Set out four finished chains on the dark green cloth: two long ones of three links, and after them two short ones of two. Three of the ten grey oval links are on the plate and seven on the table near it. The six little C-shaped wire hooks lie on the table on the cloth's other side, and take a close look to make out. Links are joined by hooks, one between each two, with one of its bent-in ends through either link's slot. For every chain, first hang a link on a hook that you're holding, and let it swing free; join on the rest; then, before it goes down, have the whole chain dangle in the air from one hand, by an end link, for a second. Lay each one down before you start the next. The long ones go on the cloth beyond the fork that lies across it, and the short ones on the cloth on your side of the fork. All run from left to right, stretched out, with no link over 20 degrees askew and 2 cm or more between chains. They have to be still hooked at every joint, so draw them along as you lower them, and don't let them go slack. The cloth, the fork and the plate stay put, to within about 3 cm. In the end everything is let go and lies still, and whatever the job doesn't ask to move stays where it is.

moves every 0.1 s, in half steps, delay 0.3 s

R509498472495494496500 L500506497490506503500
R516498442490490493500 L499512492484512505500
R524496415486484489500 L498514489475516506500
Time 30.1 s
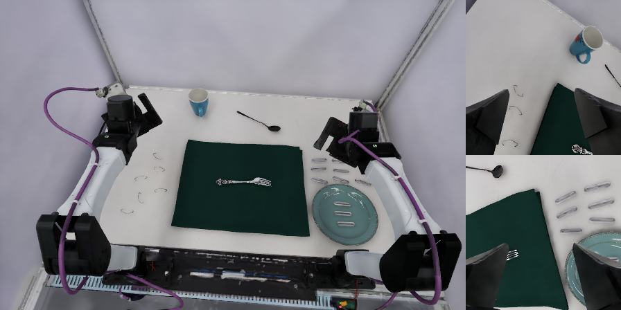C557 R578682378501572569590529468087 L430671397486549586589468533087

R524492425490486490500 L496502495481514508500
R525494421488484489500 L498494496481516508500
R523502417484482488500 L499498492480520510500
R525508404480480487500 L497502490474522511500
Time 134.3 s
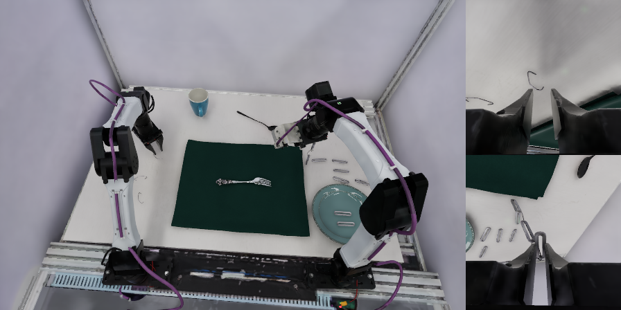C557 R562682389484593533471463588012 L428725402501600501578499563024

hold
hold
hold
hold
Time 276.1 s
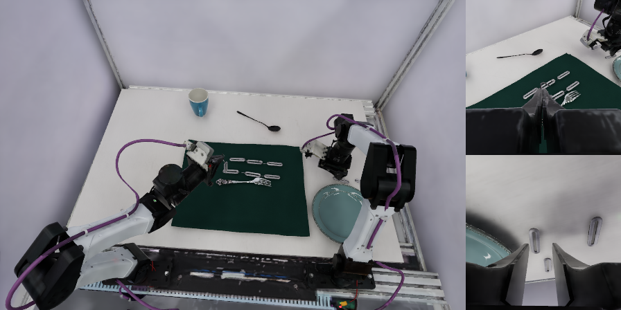C557 R599725379499600502536498593032 L493675366564503576577500436001

R509496482490500500500
R509496482490500500500
R509496482490500500500
R504496485491500498500
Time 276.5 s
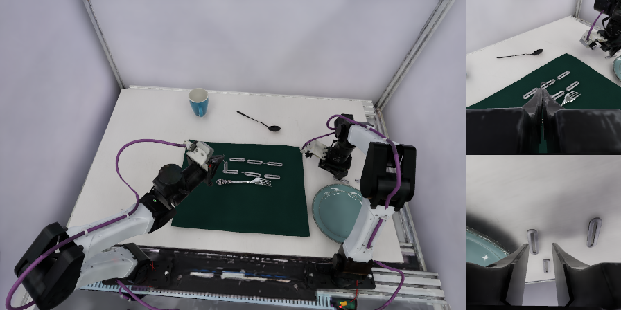C557 R599726379499600502536498593032 L493675366564503576577500436001

R502494491
R498496496
hold
hold
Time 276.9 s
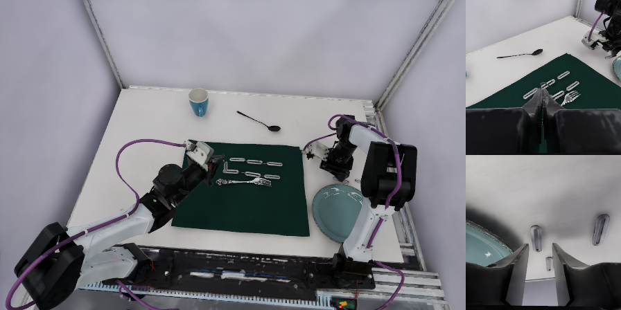C557 R601725377500600498536501593032 L493675366564503576577500436001

hold
hold
hold
R499508504502498501500
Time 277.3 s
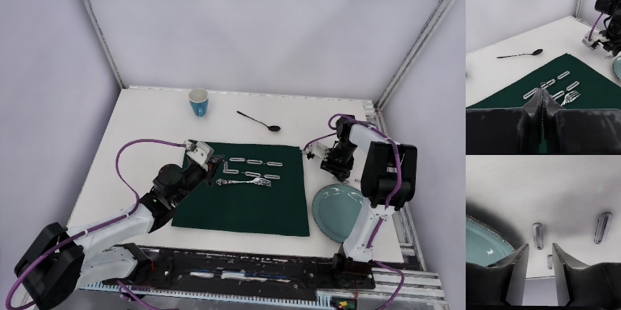C557 R601725377500600497536502593032 L493675366564503576577500436001

R501516506502496501500
R501522506
R500524507
R498522506
R498520503
R497518500
R497516498
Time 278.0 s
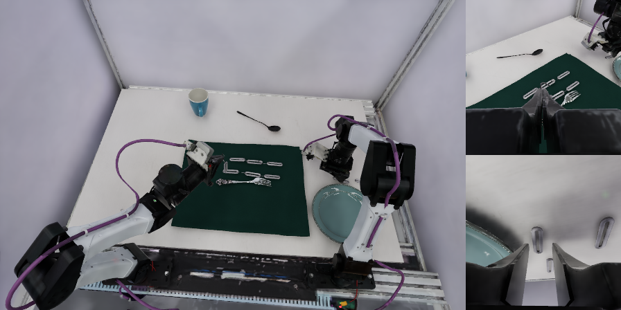C557 R601727377500600497535503594032 L493675366564503576577500436001

R498516496500498500494
R499514494500498500494
R498514493500498500488
R498512493500498500488
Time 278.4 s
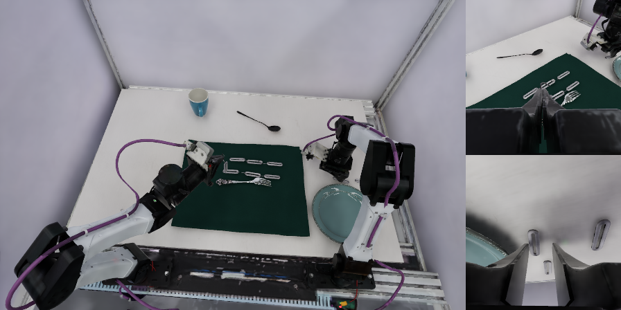C557 R601728378500600498535502594031 L493675366564503576577500436001

R499510494500498500488
R498508496499500502490
R497508498500500503492
R494508498500498503493
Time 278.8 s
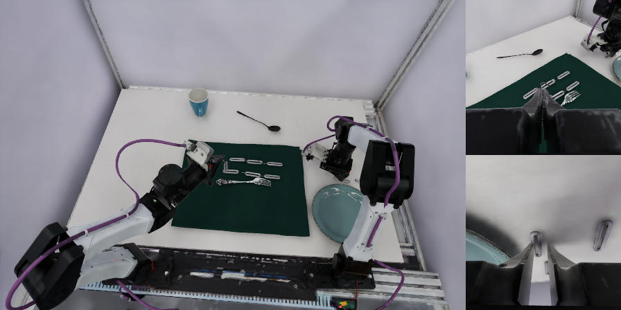C557 R602728378501600498535502594015 L493675366564503576577500436001

R494508498500498503494
R494510495499500504495
R495510494
R493510492
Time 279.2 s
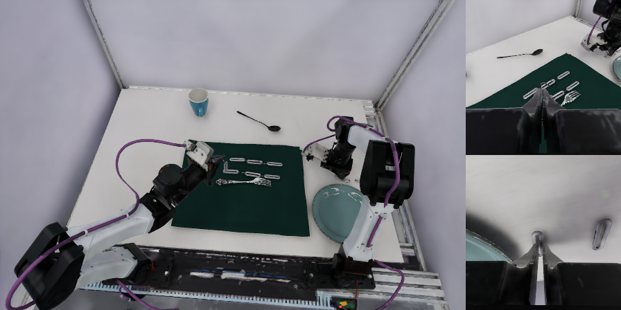C557 R602728378502600499535501594003 L493675366564503576577500436001

R490510493
R490510493
R492498494498500503504
R493488492
R493470492
R493450492
R482422494507504518500
R472396497519508532500
R447374497530512540500
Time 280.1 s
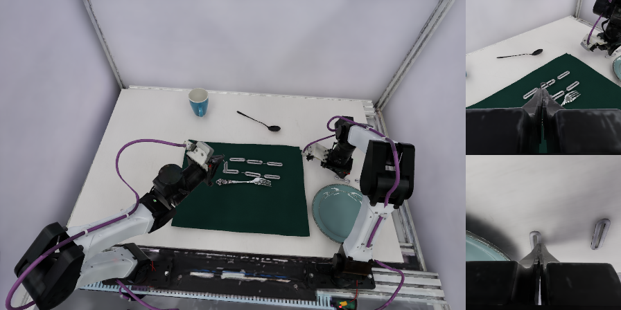C557 R602728377502600498535502594000 L493675366564503576577500436001

R429362494535516547500
R400368482534516548500
R377384470527516551500
R377408464519516547500
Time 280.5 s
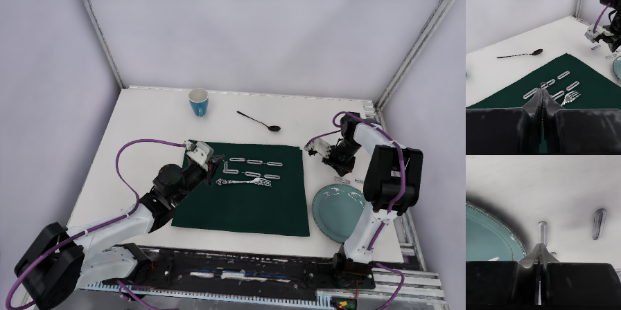C557 R598718377490599504537500593000 L493675366564503576577500436001

R381422468516512542500
R395432473512514537500
R425448483509512527500
R426446489512512527500
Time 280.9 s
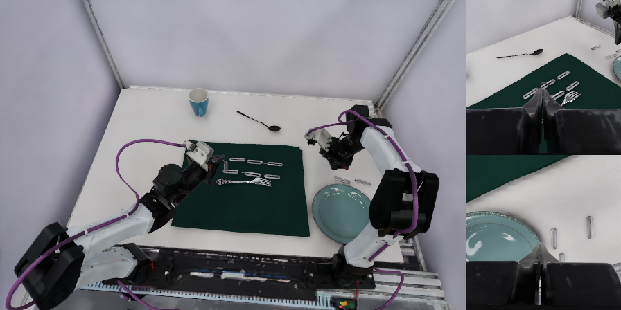C557 R583702373471594519542494590000 L493675366564503576577500436001

R422444491515512526500
R410438490518512529500
R425442496519510524500
R424440500519512524500
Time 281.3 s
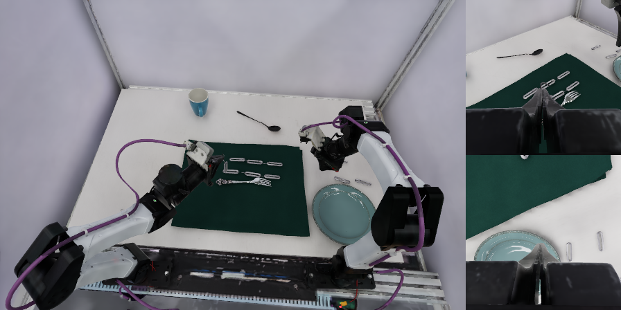C557 R572697369462590522546498589000 L493675366564503576577500436001

R422442501518514526500
R411440498519514527500
R424444500519510524500
R426440502521512526500
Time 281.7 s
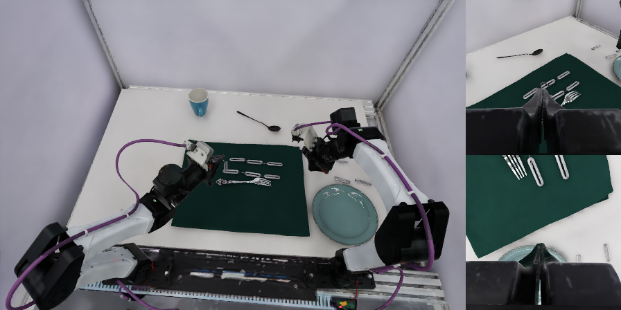C557 R561692366455585528549497587000 L493675366564503576577500436001

R425440506519514527500
R413438502521514528500
R428442506519512524500
R430438510522514524500
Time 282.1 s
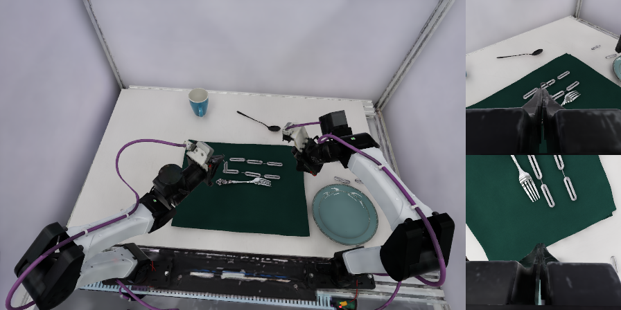C557 R550687364449579533552497586000 L493675366564503576577500436001

R428436513522516527500
R414436510524518528500
R429438511523514525500
R430434517524518528500
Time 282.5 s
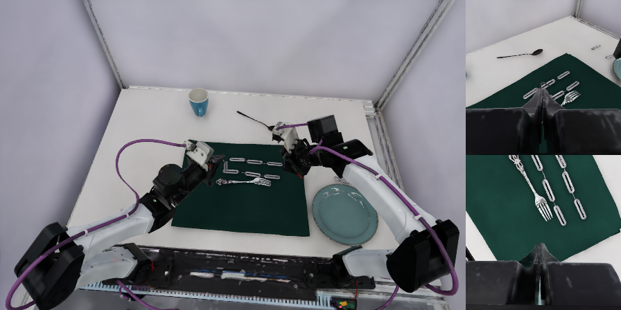C557 R538683361443573538554499584000 L493675366564503576577500436001

R429430521524520531500
R415428516527520533500
R426432514524516531500
R427428520526518535500
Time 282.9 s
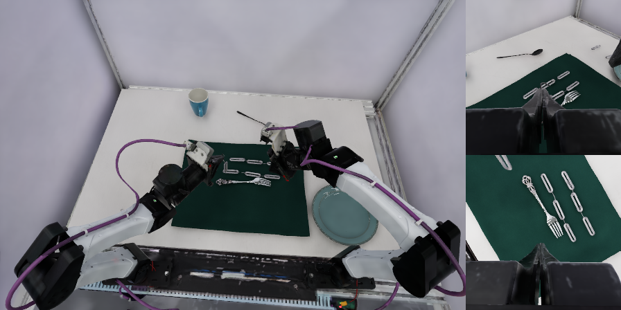C557 R528680359439567542556499583000 L493675366564503576577500436001

R427424527528520539500
R417422527530520540500
R426426522527516538500
R436432532521516531500
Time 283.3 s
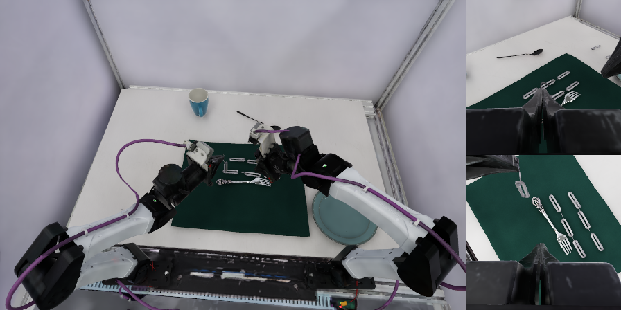C557 R516677358434558549559499581000 L493675366564503576577500436001

R448440539516516522500
R451446538514514518500
R450438533514510518500
R454424531516508522500
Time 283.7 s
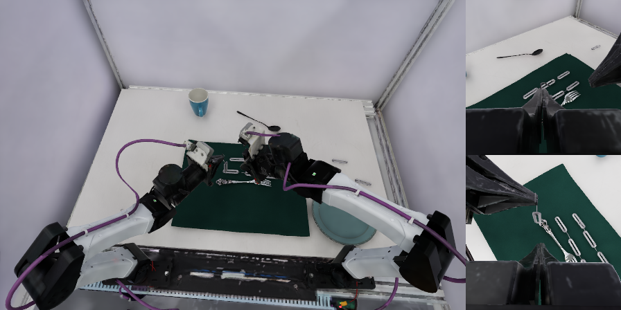C557 R507674358431549553561499579000 L493675366564503576577500436001

R460418530516508522500
R464422528516508522500
R465428526516508519500
R466432525514506518500
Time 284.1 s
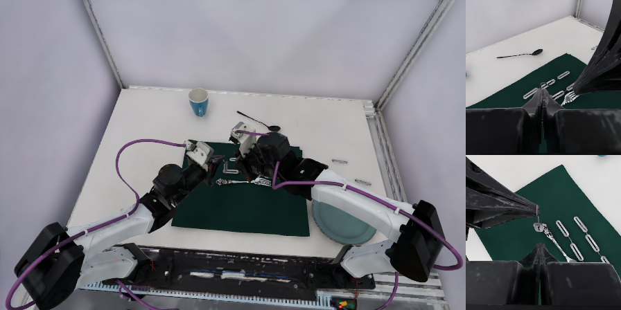C557 R501675360433550555563499578000 L493675366564503576577500436001

R466430525514506518500
R470430523514506518500
R478432519514506518500
R482434517514506518500
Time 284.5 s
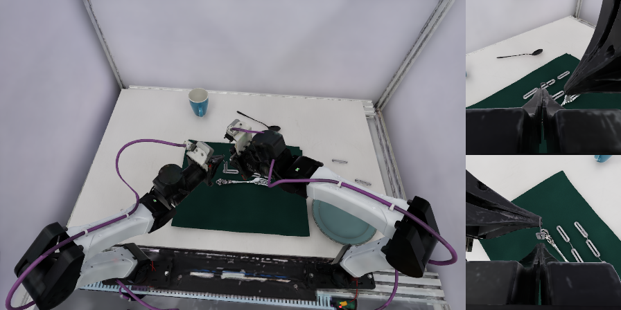C557 R499675361433549555563499578000 L493675366564503576577500436001

R484436518513506520500
R484436518511506518500
R484436518511506518500
R485440516512506517500
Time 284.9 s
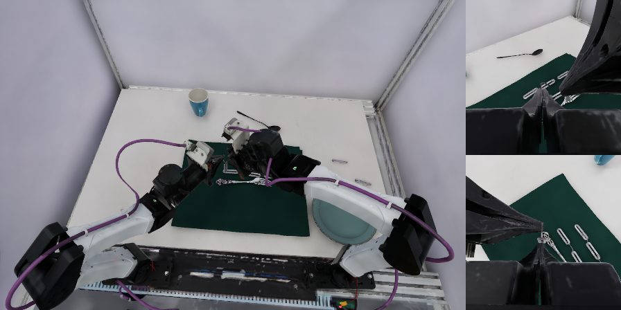C557 R497674362432549555563498578000 L493675366564503576577500436001

R489458512510504513500
R496480505505502506500
R500492500
R503496500
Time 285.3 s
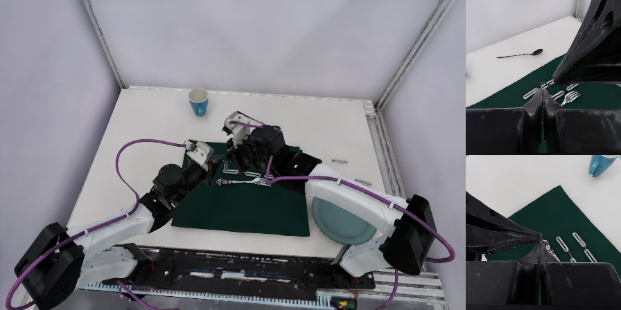C557 R495667364431541559565499576000 L493675366564503576577500436001

R504498498
hold
hold
hold
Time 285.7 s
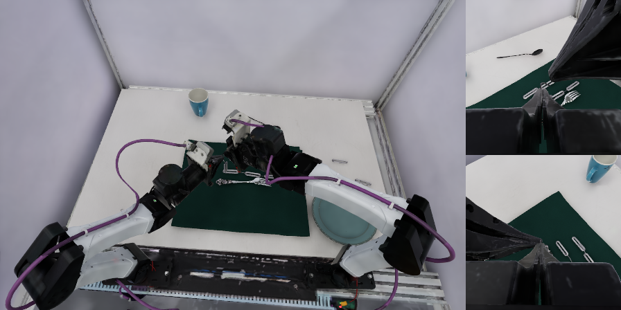C557 R495666364431540560565500576000 L493675366564503576577500436001

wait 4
R501504498
R501504498
R500506497
R500506497
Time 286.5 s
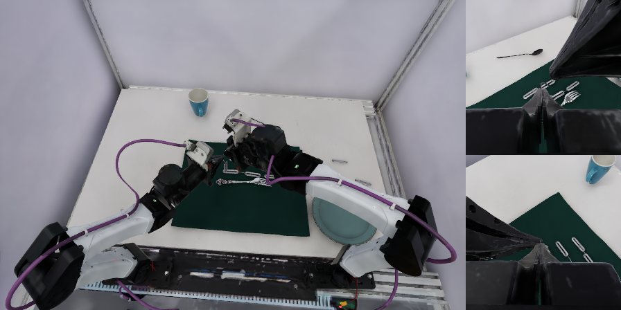C557 R495666364430539560565500576000 L493675366564503576577500436001

R501506498
R500506500
R500504500
R498504499
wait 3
R524508491491496486514
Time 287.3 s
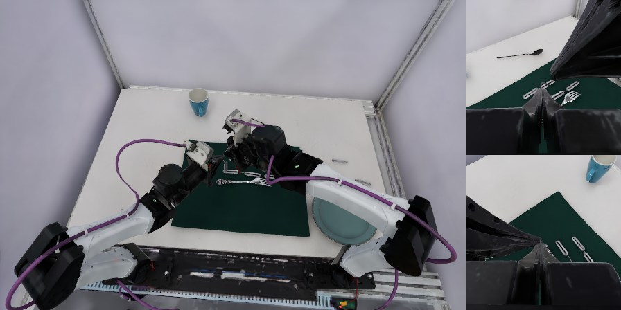C557 R495666364430540560565500576000 L493675366564503576577500436001

R547514481483492472507
R574522478479488464507
R593534483477488460500
R598544484479490462500
R598550484478488463500
R594550486480486467500
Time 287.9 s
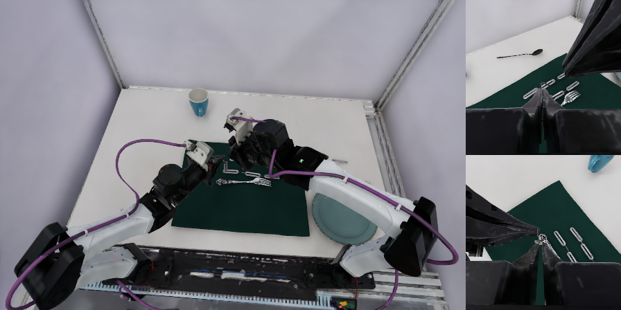C557 R502667363434552554562498578007 L493675366564503576577500436001

R597548488481486468500
R574534488485488476500
R571532489487486478505
R572532491486486479505
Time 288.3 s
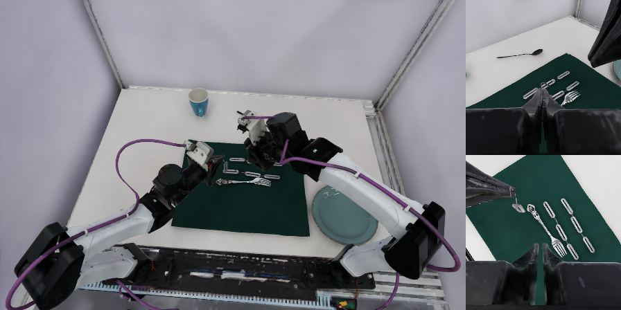C557 R515672363441566548560496580007 L493675366564503576577500436001

R584536498486488479500
R570532497489490482500
R568538496486488482500
R568544496484486481500
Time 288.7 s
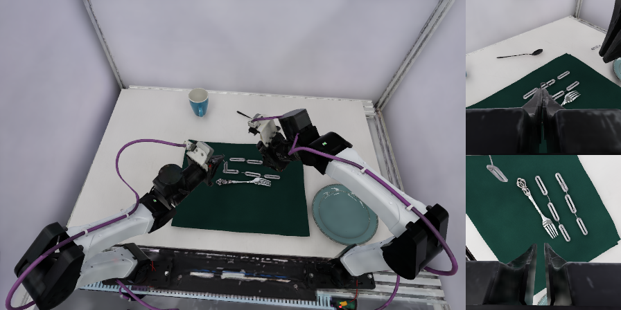C557 R528677364448575541557495582011 L493675366564503576577500436001

R582552502481486478500
R567548501484488481500
R564550498483486480506
R565548497483486482506
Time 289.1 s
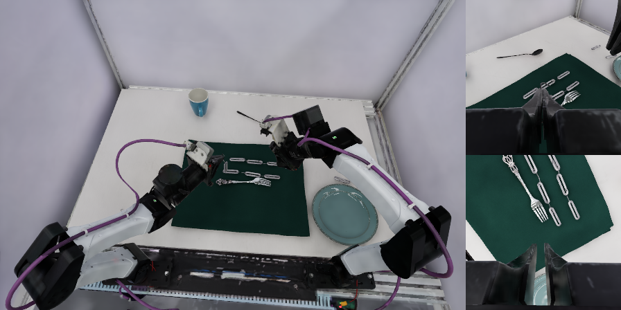C557 R539681365454581537554493584011 L493675366564503576576500436001

R579554502480488480500
R564548501482490484500
R563548500483488482500
R564548498483486482500
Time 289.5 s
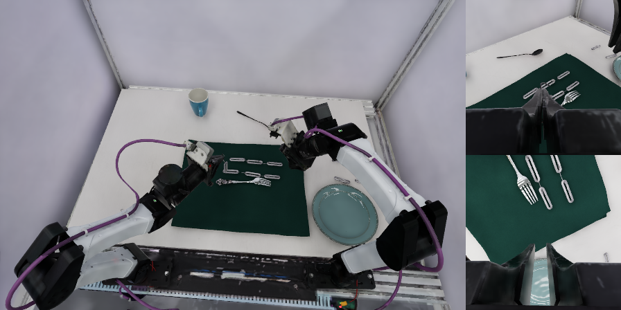C557 R550687367460586531551493586017 L493675366564503576576500436001

R580554503481488478500
R569548502483492482500
R570550500482490481505
R571550499483488480505
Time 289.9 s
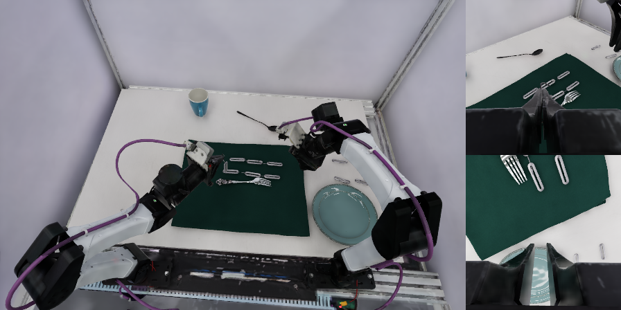C557 R559692369466591525548494588017 L493675366564503576577500436001

R583556503480490477500
R571550499480492480500
R570552497480490477500
R572552497480490477500
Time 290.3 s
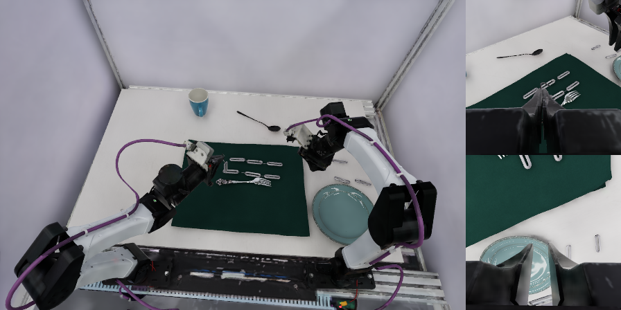C557 R568697371472594521545494589021 L493675366564503576576500436001

R583558500478490473500
R571550496478492479500
R572554494478490476506
R572554494477488475506
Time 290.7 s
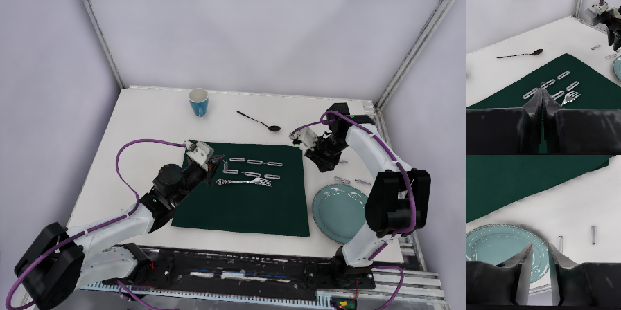C557 R577704374480597515541495591021 L493675366564503576576500436001

R575558497476490472505
R566552492477492475500
R554550488480494483506
R543542493487494488505
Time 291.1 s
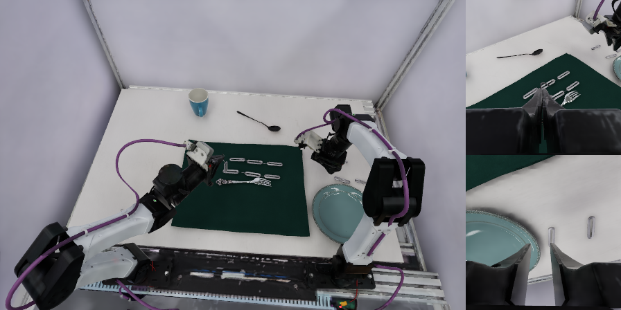C557 R588711377492599507537497593027 L493675366564503576576500436001

R539542495490496493500
R535544494492498494500
R530542490491498496500
R524540485490498497500
